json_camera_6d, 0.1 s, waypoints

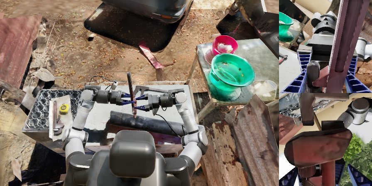R -25 69 973, -98 15 13, -1 61 -79, 79. L -40 38 960, 100 3 -1, -2 52 -85, 56. Camera 1208, 0 -45 -89
{"right": {"position": [-0.025, 0.069, 0.973], "rotation": [0.197, 0.776, 0.599, -0.012, 0.613, -0.790], "gripper": 0.079}, "left": {"position": [-0.040, 0.038, 0.960], "rotation": [0.021, -0.855, -0.519, -0.023, 0.518, -0.855], "gripper": 0.056}}

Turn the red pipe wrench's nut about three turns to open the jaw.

{"right": {"position": [-0.025, 0.067, 0.979], "rotation": [0.197, 0.778, 0.597, -0.011, 0.611, -0.792], "gripper": 0.078}, "left": {"position": [-0.040, 0.040, 0.959], "rotation": [0.016, -0.855, -0.518, -0.026, 0.517, -0.855], "gripper": 0.040}}
